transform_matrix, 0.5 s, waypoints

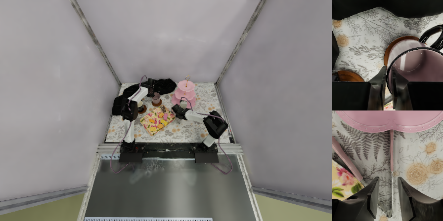R 302 -118 52, 64 -12 -76, -20 -98 0, 30. L 494 164 95, 53 1 -85, 2 -100 1, 7. Camera -168 3 961, 49 2 -87, 0 -100 -2
right matrix: 0.747 -0.196 0.635 0.302 -0.151 -0.981 -0.125 -0.118 0.647 -0.003 -0.762 0.052; gripper: 0.030
left matrix: 0.847 0.018 0.530 0.494 0.018 -1.000 0.005 0.164 0.531 0.005 -0.848 0.095; gripper: 0.007

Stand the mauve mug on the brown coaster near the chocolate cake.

right matrix: 0.757 -0.196 0.623 0.299 -0.146 -0.981 -0.130 -0.123 0.637 0.007 -0.771 0.023; gripper: 0.029
left matrix: 0.878 0.009 0.478 0.482 -0.002 -1.000 0.022 0.167 0.478 -0.020 -0.878 0.070; gripper: 0.000
